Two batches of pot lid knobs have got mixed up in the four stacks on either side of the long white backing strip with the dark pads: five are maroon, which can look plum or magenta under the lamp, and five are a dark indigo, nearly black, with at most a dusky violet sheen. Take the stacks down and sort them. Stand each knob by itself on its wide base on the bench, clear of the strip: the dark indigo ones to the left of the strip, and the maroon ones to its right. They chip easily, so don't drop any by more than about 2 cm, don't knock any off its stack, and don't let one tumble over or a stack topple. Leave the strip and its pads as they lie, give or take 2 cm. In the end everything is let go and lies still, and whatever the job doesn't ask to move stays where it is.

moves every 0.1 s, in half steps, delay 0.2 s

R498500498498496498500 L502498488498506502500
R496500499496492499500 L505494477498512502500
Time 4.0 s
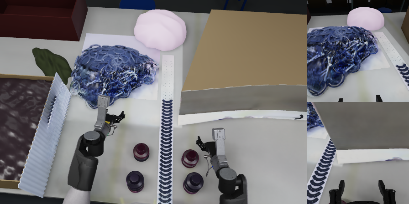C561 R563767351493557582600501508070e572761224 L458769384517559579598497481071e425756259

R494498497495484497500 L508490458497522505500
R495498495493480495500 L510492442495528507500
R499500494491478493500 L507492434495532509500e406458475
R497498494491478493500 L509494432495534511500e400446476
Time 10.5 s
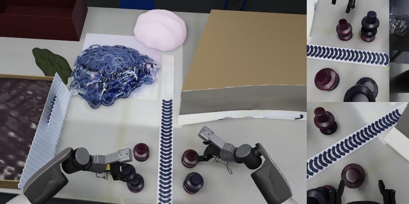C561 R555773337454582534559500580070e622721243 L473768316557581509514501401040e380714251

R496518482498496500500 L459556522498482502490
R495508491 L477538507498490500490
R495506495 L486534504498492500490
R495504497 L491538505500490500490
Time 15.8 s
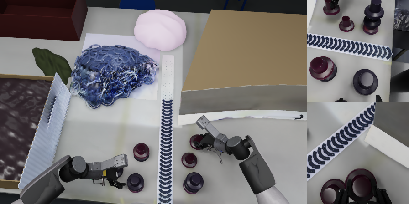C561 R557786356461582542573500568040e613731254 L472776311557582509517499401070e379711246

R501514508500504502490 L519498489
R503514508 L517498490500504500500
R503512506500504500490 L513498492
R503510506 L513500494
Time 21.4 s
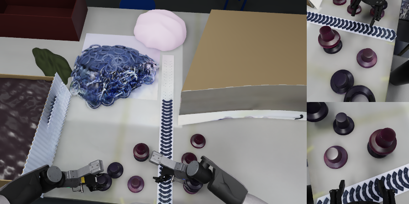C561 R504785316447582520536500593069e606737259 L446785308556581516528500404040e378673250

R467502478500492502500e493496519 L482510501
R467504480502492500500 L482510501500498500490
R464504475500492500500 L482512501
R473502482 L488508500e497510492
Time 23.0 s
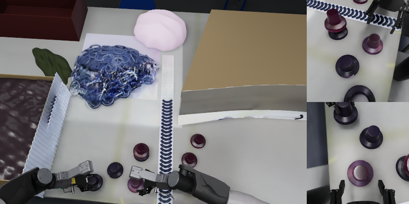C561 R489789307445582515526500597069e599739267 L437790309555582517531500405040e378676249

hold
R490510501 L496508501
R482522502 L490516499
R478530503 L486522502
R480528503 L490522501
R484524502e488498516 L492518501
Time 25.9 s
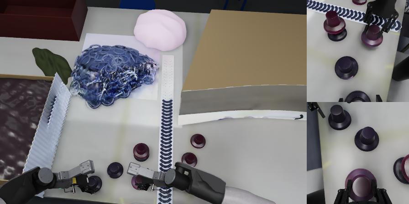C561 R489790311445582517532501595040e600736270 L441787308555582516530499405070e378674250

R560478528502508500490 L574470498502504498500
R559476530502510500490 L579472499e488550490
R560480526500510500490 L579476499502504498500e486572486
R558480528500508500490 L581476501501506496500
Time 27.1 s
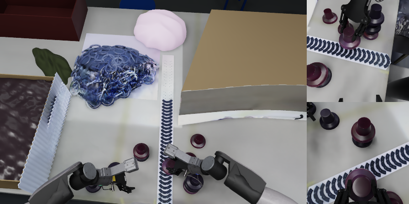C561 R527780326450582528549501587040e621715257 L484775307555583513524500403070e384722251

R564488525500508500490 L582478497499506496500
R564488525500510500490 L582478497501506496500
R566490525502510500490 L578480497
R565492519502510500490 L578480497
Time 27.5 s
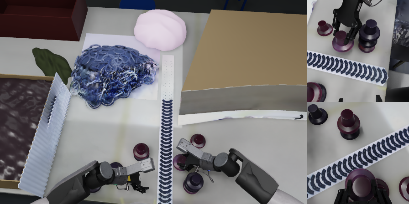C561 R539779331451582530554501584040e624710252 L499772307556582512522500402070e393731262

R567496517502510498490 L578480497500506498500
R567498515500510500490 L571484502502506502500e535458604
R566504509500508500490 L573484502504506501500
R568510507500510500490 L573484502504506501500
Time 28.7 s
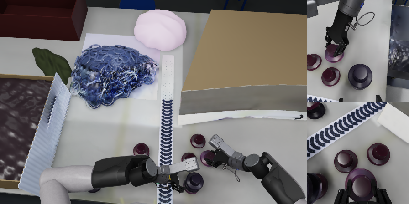C561 R569786335457582538566500575040e628702241 L535765306557582509516500401070e418725296

R512512502500504500490 L524496497e516464528
R508510503 L519498503
R506510501 L518498499
R508508501 L518498498e513470520
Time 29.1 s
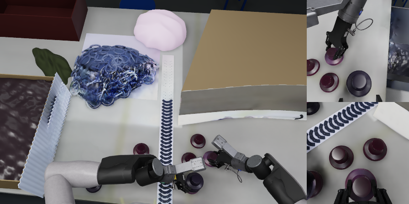C561 R572788335458582539567500574040e628702241 L538765306557582509516500401070e422722299

R506508501500502500490 L518498496e512458525
R506508501 L514500502
R502506502 L510500501
L506500497e504476512
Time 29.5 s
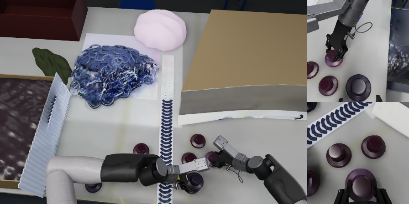C561 R574790335458582539568499574040e628702241 L541765306557582509516500401070e424718302

L504498497e501476510
hold
hold
hold
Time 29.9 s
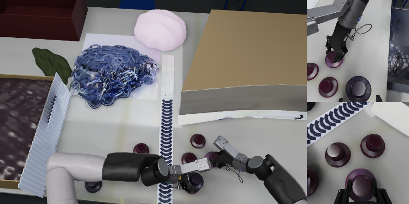C561 R574790335458582539568499573040e628703241 L542765306557582509516500401070e425715304

hold
R504506501 L510512501
R510516503 L519524503
R512524502 L522530501e522484513
R510524501 L520528501e520478515
R506520501 L515522504
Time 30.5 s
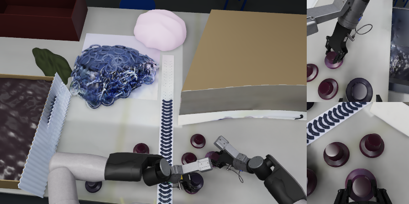C561 R575793336458582539568499573040e628703242 L545769306557581509516499401070e427715305

R506512499 L510514503
R504510499 L510512501
R504512499 L510512501e511490507
R502512500 L510512499e511486509
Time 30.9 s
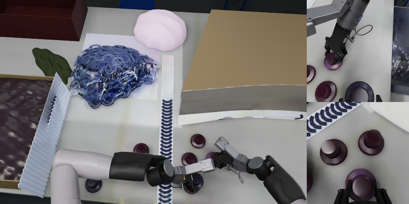C561 R576795336458582539568499573040e627705242 L547772307557582509516500401070e430713306

R502512500 L508512501
R502510500 L508510501
R502510500 L508510501
R502506500500500500531 L506506499500502500460
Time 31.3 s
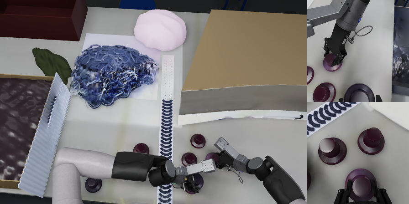C561 R576797336458582539568500574040e627705243 L548774307557582509516500401070e432712307

R502504500500500500531 L504504497500502500460
R502502500498500500524 L502500500500502500462
R502502500498502500506 L502500500500500500481
L502500500500500500481
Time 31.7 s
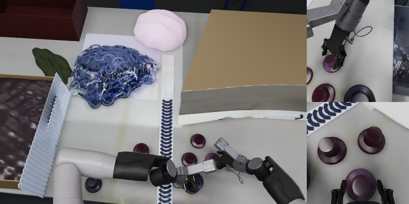C561 R576798336458582539568500574069e627706243 L549775307557582508515500401040e433712307

L502500500500500500481
hold
hold
hold
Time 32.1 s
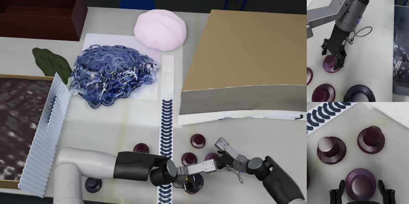C561 R576798336458582539568500573069e627706243 L549775307557582508515500401040e432712307

R500486500 L500488500
R500474500500498500500 L498478500
R488454504 L484464500
R478444505502496500500 L470460500502502500490
R454446506 L452468505
R440458506502496500500 L444478502
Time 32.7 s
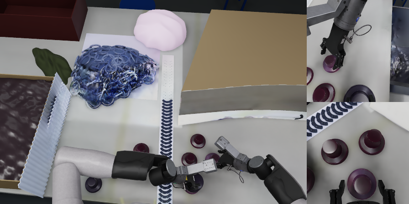C561 R574791336457582538567501574069e627704242 L547770306557582508515500401040e430710307

R454476504 L460490504e461472493
R452482507 L460496504e460474491
R442484506500498500500 L448502501500502500490
R450486503 L460502504
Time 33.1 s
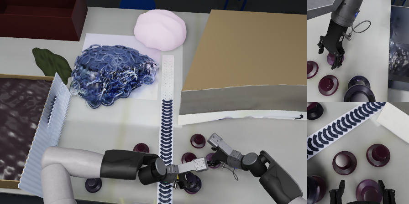C561 R566786337458583537566500575069e627705244 L538767306557582508514500401040e421706305

R450488505502496502500 L460506502
R440490506502496500500 L451512499
R448488503 L462512501
R448488505 L462512501500502500490
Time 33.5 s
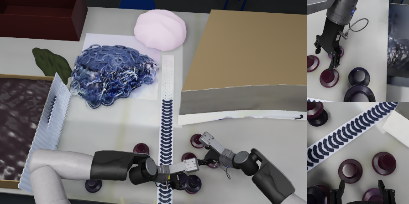C561 R555784337457582537564500576069e626708248 L529769306557582507513500401040e413704302

R440490506500498500500 L453516498
R448490501 L460514502
R450490505e485530520 L462514499
R440490506500496500500e478538529 L454518500
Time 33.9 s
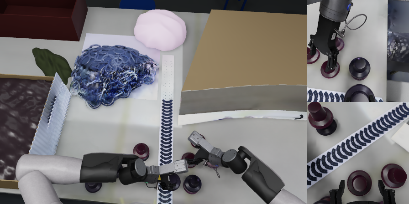C561 R544782338455582536563500578069e623712253 L522772306557582506512499401040e405702297

R448492501 L464516501
R450492503 L464516499
R440490506502498500500 L453518498502502500490
R448490501 L462516499
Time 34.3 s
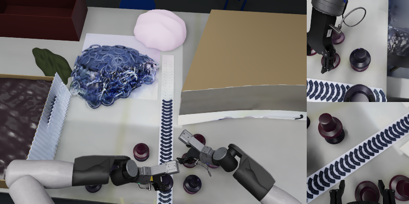C561 R536781339456583535562500578069e620717257 L515775305557582507511500401040e399701292

R450490503 L464514499
R440490506500498500500 L453518498
R448490503 L462516499
R450490505500496502500 L462514499498500500490
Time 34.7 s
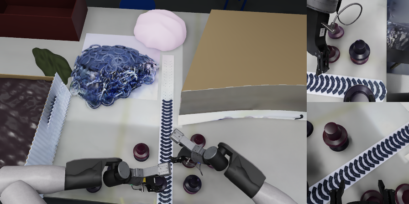C561 R525780339455582534560500580069e615721263 L506779305557582506511500401040e394700287

R441492508e467510541 L455516498
R450490505e479500535 L462516503
R454492504502496500500 L462516501e477502467
R445494508 L456518500e474502457
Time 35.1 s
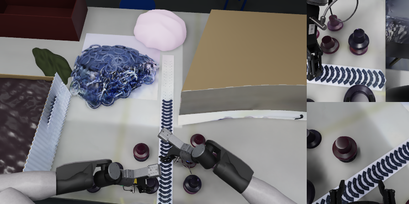C561 R514778340454582533559501581069e608725270 L498782304557582505510500400040e388699280

R450494501 L464516499500500500490
R458494502500496500500e478494529 L468514500
R460496506e478488533 L468516500
R459494508 L466518501
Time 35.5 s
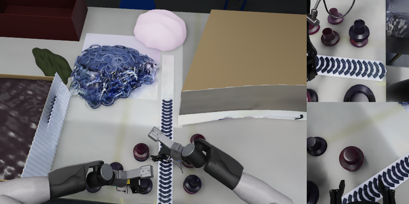C561 R506778340453582532558501582069e604726275 L493784304558581505508500400040e385698275

R468496504502498502500 L476514499
R474498502 L480512499
R478500503500498500500e489482522 L482510501
R480500503e491474525 L484510500
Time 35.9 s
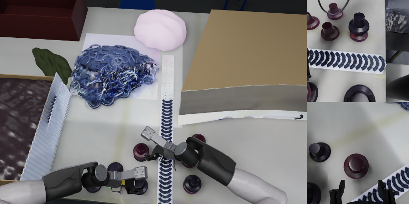C561 R499776341453582533557500582069e600725280 L488787304558582505509500400040e383698271

R487498508 L486508500
R487498506 L488508500
R484500502 L488508500
R486502502e492480517 L488510500
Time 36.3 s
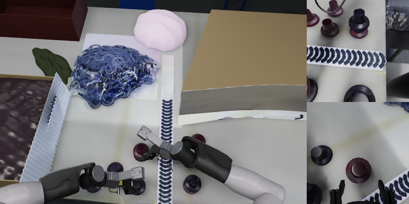C561 R495776341452582532556500583069e598722283 L485789304558582505509500400040e382698270

R490502501e499472518 L490506501
R499500506 L494504501
R501500506
hold
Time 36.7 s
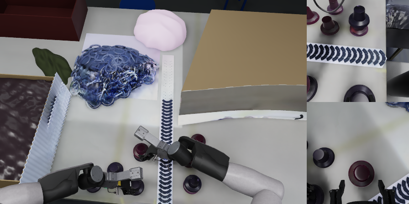C561 R494777341452582532556500583069e597721285 L484790304557582505509500400040e382698269

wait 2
R493510505 L492508501
R487522510 L488516500
R483530510 L486522498
R485530506e484496512 L490522497
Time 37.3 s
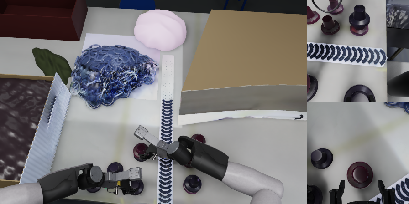C561 R492779343452582533556500583069e596720286 L483792304558582506509500400040e382698269

R486526504e488494512 L492520499
R495516505 L496514499
R495512507 L500510498
R493512505 L500510498
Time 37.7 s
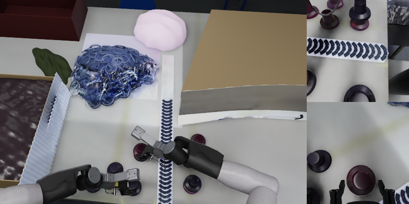C561 R490784344452582532556500583069e593721288 L481795304557582506510500400040e382699269

R493512505 L500512500
R492512503 L500510500
R494512503 L502508500
R494512501 L502508500
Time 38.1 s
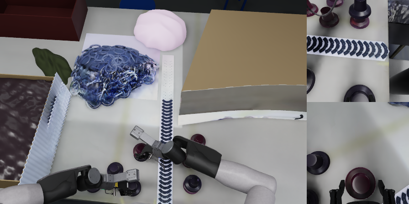C561 R489785345453582532556500583069e592721288 L480797304557582506510500400040e382699269

R496508501500498500460 L502506498500502500531
R498504498500498500460e499492506 L502504498500502500531
R500502500500500500462 L502500500500502500525
R500500502500500500481 L502500500500502500507
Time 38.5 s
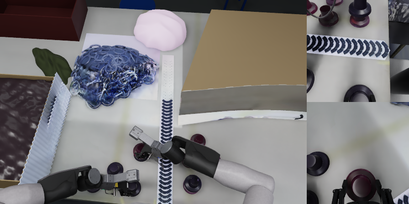C561 R488787345452582532556500583040e591721289 L480798304557582506509500400063e382700269

R500500502500500500481
R500500500500500500481
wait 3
R502488500 L500492500
R504476501500502500490 L500484500
R523460505500506500490 L502470500
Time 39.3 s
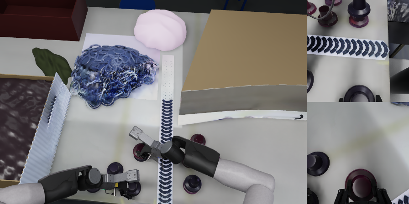C561 R488786345452582532556500583040e592720289 L481798304557582505508500400070e382699269

R539454507500508500490 L502460502500496500500
R558464512502508500490 L514456502
R568474511502508500490 L523460503
R576484510500510500490 L533464503
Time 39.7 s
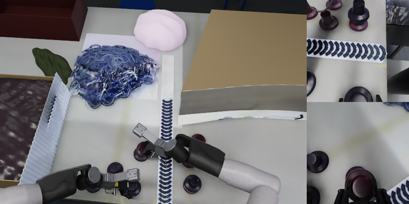C561 R495779346454582534559500581040e597718287 L482792304557582505509500400070e382698269

R576488510500510500490 L541470502
R576494510500508500490 L545474502500500500500
R574494510500508500490 L544478500
R576496512500510500490 L546480500500498500500
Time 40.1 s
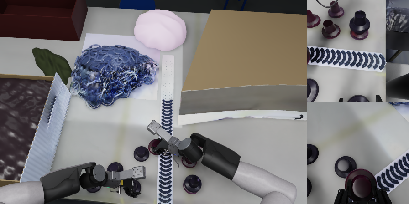C561 R510777347456582536564500577040e606714280 L489786304557582505510499401070e384698272

R576498510502510500490 L548482499
R576498510502508500490 L548484497
R576500508500508500490 L548486497
R578502509500510500490 L548488497e526524531
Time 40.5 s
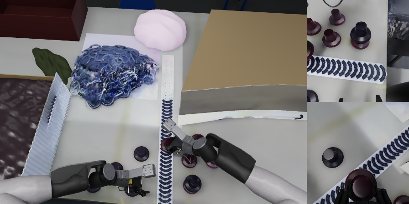C561 R524777349458582539568500573040e613711273 L498782305557582506512500401070e388700279

R578502509500510500490 L546488500e526526529
R578504507500508500490 L546490500500498498500
R578504509500508500490 L546490500
R578506509500510500490 L546492498
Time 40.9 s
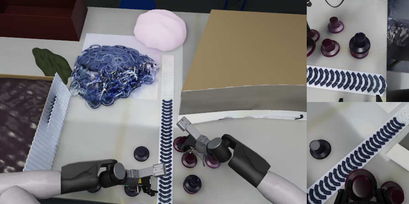C561 R539778351460582541572501569040e619707266 L507780305557582507512500401070e394704286

R578506509502510498490 L548490499
R578508509500510498490 L548490499500498500500
R578510507500510500490 L548490499
R578512509500510500490e512500468 L546492500
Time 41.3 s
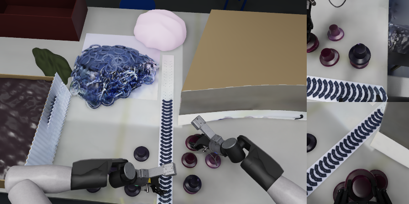C561 R556779353463582544577500564040e623705259 L518778305557582508513500401070e402708293

R580514507500510500490e510502472 L546492500
R576514510500510500490 L546492500
R578514509500510498490 L548492499500498500500
R576516510500508500490 L549494501
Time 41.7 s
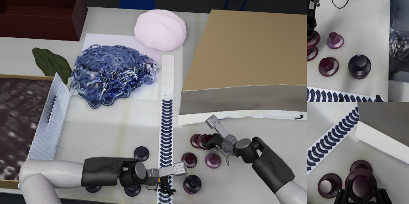C561 R569781354466582546580500560040e625704254 L526777305557582508513500401070e409710297

R574520508498508500490 L546496498
R549514503498506498490 L528498498
R537512505500506498490 L524500499
R535516505 L524502501
